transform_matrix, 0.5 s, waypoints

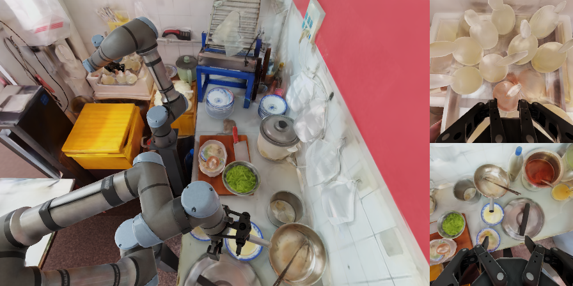R 350 -347 350, 20 -5 -98, -26 -96 0, 87. L -385 820 107, -1 26 -97, 100 3 0, 41. Camera 321 -504 1091, 0 58 -81, 100 1 0
right matrix: 0.943 -0.264 0.202 0.350 -0.259 -0.965 -0.052 -0.347 0.208 -0.003 -0.978 0.350; gripper: 0.087
left matrix: -0.030 1.000 -0.007 -0.385 0.965 0.031 0.260 0.820 0.260 0.001 -0.966 0.107; gripper: 0.041

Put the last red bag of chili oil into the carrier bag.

right matrix: 0.943 -0.264 0.201 0.351 -0.259 -0.964 -0.053 -0.347 0.208 -0.002 -0.978 0.350
left matrix: -0.023 1.000 -0.001 -0.357 0.968 0.022 0.251 0.804 0.251 0.005 -0.968 0.182; gripper: 0.000
